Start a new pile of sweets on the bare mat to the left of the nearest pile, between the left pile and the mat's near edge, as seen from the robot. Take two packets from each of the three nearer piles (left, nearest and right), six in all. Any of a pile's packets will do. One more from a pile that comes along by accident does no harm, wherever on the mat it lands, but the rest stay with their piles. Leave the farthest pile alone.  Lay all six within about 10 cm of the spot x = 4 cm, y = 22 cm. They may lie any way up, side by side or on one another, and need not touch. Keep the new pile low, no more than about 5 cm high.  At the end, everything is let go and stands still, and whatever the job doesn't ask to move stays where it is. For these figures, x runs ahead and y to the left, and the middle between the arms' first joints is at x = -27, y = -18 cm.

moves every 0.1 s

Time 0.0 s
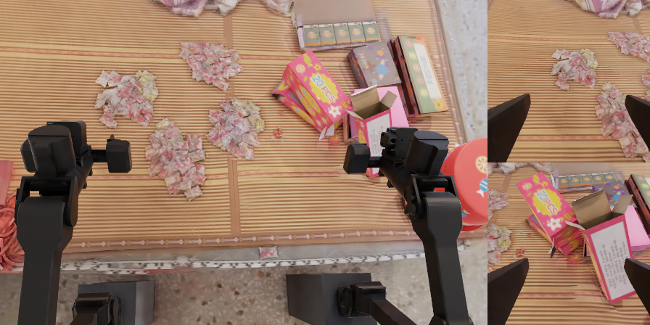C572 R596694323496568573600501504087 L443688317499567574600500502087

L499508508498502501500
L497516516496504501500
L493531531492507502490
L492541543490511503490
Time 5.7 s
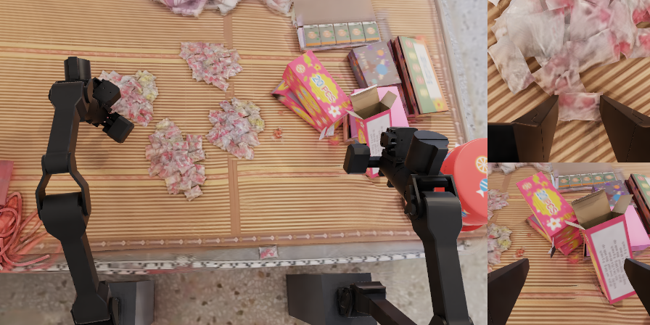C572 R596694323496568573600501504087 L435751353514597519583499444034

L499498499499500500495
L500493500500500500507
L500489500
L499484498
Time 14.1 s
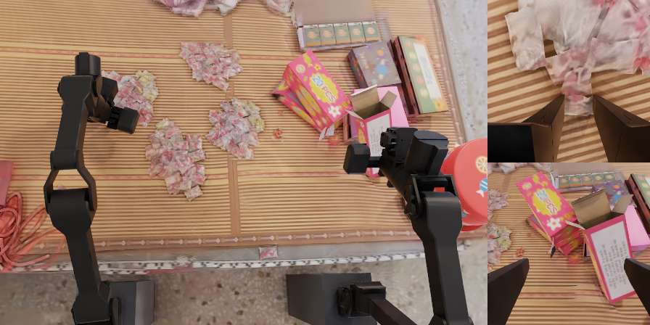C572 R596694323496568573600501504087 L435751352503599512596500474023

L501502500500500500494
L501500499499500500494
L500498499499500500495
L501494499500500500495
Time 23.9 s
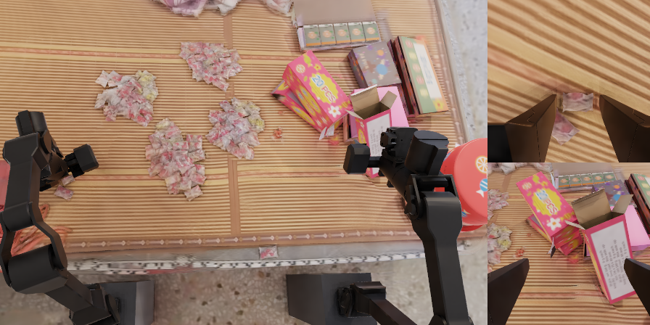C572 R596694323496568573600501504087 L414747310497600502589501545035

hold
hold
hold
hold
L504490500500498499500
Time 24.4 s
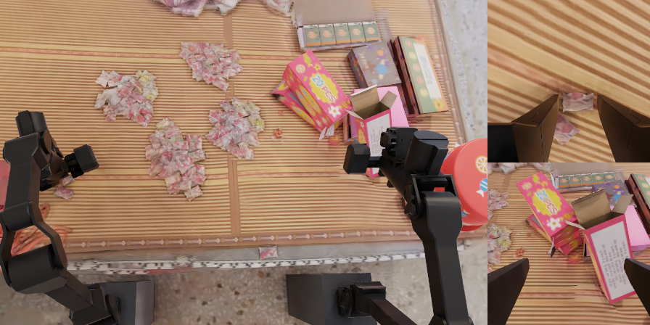C572 R596694323496568573600501504087 L414747311497600502589501545035

L508478501500497500500
L533475503500493499500
L555479503499490499500
L570488504499487499500
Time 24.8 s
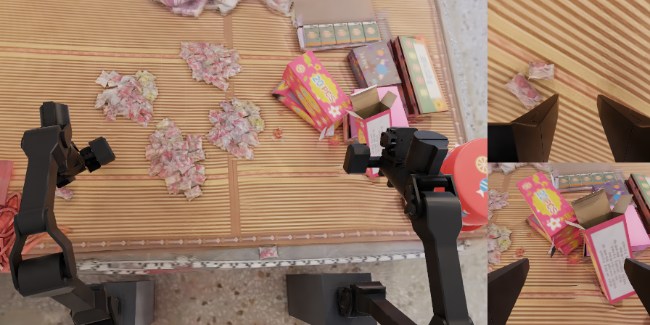C572 R596694323496568573600501504087 L429739312497600501584502555035

L572495504499485499500
L573500503499484498500
L573500504499483498500
L572499504499482499500
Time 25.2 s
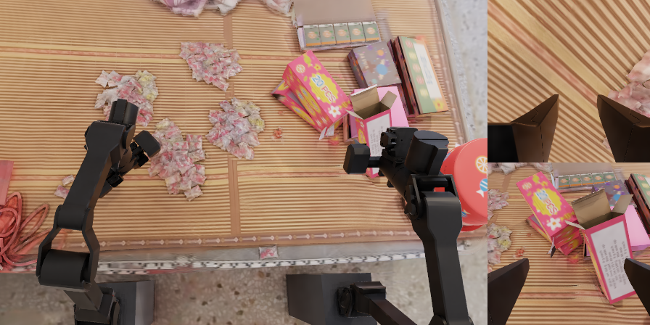C572 R596694323496568573600501504087 L458738313497600499570503572035

L573499504498482499500
L573499503498483498500
L571500503499484498500
L560505503499486498500
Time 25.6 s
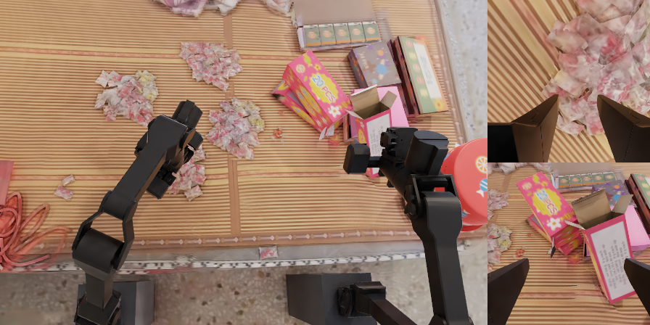C572 R596694323496568573600501504087 L486739315498600497552504586035

L549509503499487499500
L528513502499491499500
L514515500500495499500
L503510500
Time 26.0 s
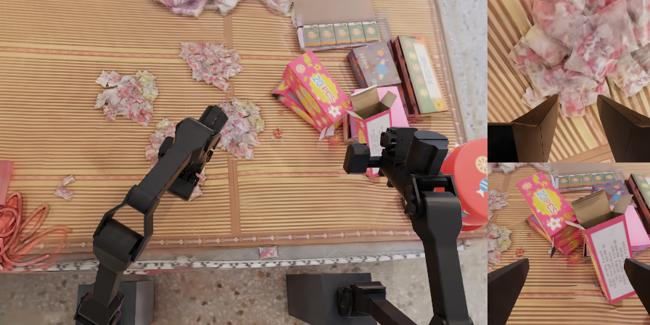C572 R596694323496568573600501504087 L496744316499600496542504591035

L501504500
hold
hold
hold
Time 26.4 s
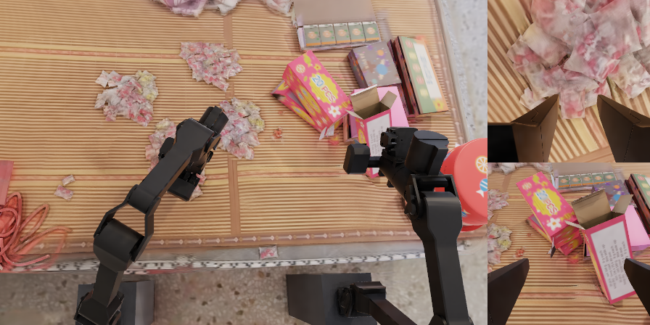C572 R596694323496568573600501504087 L496744316499600496542504591035

hold
L501501498
L502501497500499500500
L503502496
L503502497
L503502497
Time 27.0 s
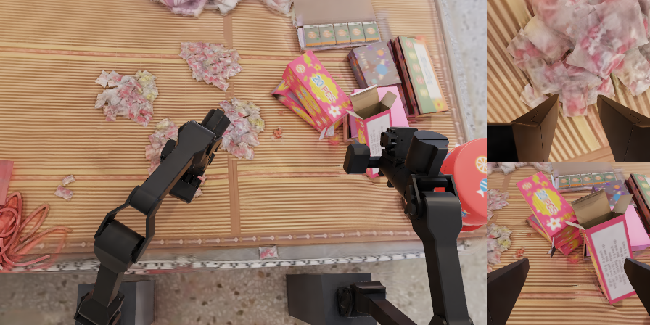C572 R596694323496568573600501504087 L497745315499600496541504591035

L503502497
L501502498
L500504499
L500504499
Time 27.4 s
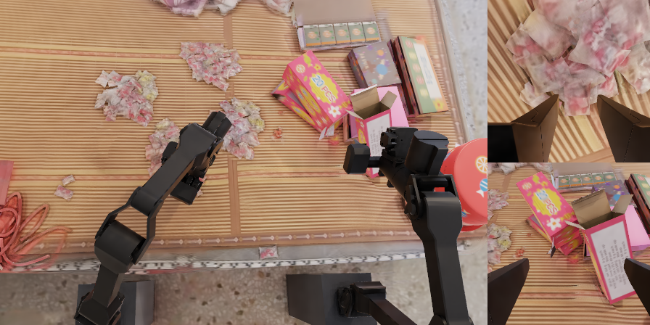C572 R596694323496568573600501504087 L498746314499600496541504591035

L500504500
L500503500
L500504500
L499505500
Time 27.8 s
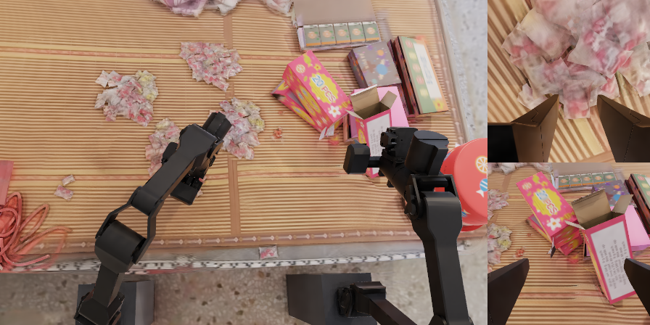C572 R596694323496568573600501504087 L498748314499600496541504591035

L499506499
L500505499
L500503500
L500504500
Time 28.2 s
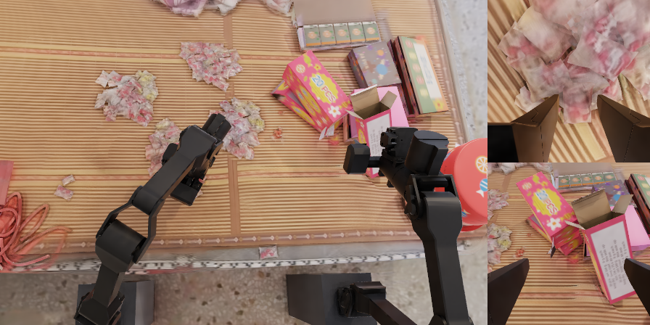C572 R596694323496568573600501504087 L498749314499600496541504591035

L502504499
L502505499
L502504499
L500500500
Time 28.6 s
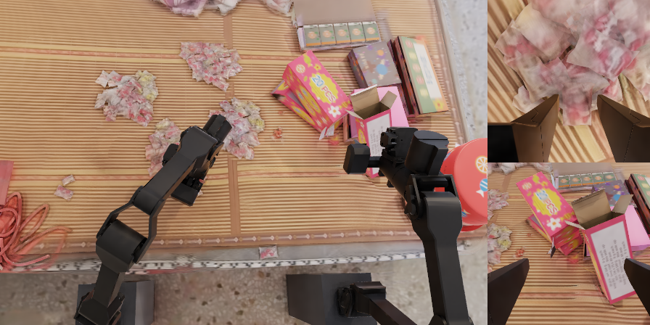C572 R596694323496568573600501504087 L498750314498600497541503591035

L500500500
hold
hold
L500502499500500500495
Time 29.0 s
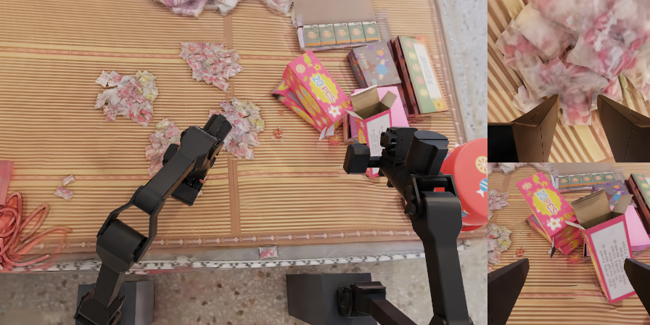C572 R596694323496568573600501504087 L498750314498600497541504591033

L500502500500500500495
L500502500500500500494
L500502500500500500494
L500502499500500500494
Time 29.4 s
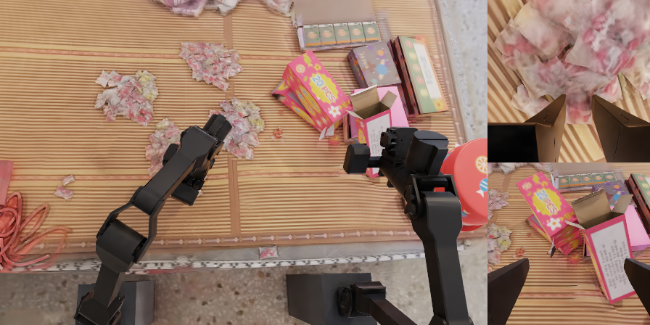C572 R596694323496568573600501504087 L498749314499600497541503591022

L499502499499500500494
L499501499499500501495
L500499499500500501495
L500495499500500500494
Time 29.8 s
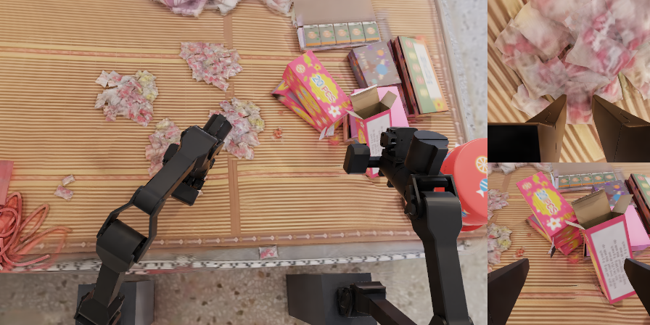C572 R596694323496568573600501504087 L498749314499600497541503591020

L500490499500500500495
L498484500500500500495
L495480500500500500507
L491482499
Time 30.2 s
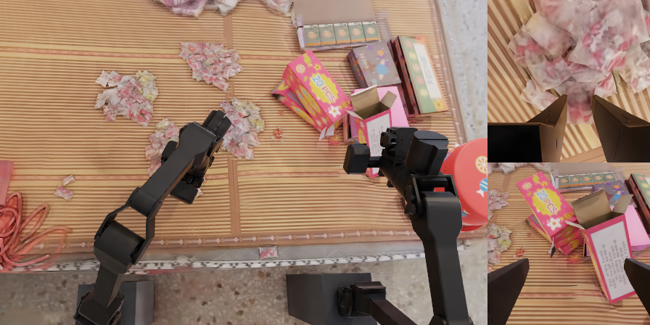C572 R596694323496568573600501504087 L497744314498600496541504591020

L488485498
L492491499
L497496500
hold
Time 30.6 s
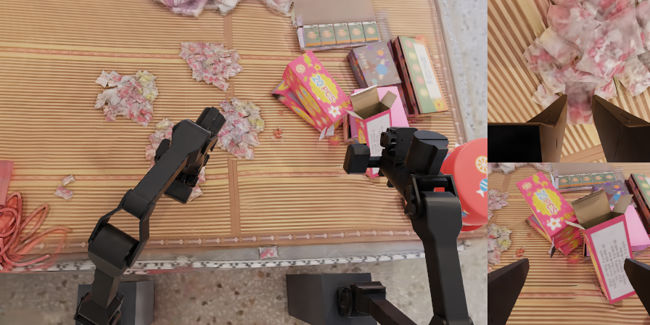C572 R596694323496568573600501504087 L494741314498600496541504591020

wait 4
L491497497501501500500
L482496496
L461497491500503500500
L445499487500504500500
